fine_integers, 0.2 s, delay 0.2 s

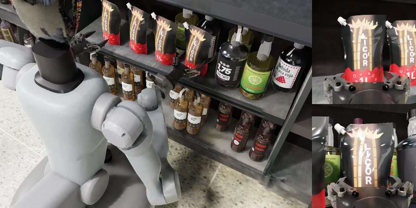R 572 -175 595, 96 -21 20, -21 -98 -1, 96. L 501 294 575, 98 -21 4, -21 -98 -1, 97. Camera -429 -575 1427, 58 35 -73, 52 -86 0
57172,-17469,59540,18771,-2147,23065,9626,50070,29366,57459,20692,-2335,21484,9651

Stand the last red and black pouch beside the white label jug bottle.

51292,-16096,58082,18870,-2115,22995,9658,50072,29369,57454,20701,-2326,21484,9660
